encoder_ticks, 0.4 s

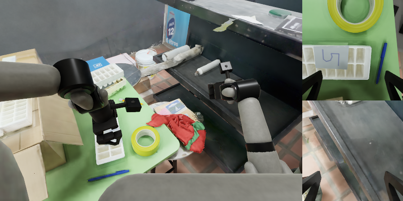R joints 5 14 1 -129 -2 71 -2, 578 -257 102, 75 -14 -65, 0 -98 21, 89. L joints -76 75 -88 -133 36 54 -30, 331 187 140, 4 -13 -99, -95 -32 0, 89. Torso joints 528. Base. Camera 65 59 561, 69 1 -72, 0 -100 -1
2107,2205,2061,580,2021,2861,2022,89,1188,2899,1044,530,2460,2662,1710,89,528,0,0,2048

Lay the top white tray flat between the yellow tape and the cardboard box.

2107,2205,2061,580,2021,2861,2022,89,1188,2902,1044,518,2458,2659,1708,89,528,0,0,2048
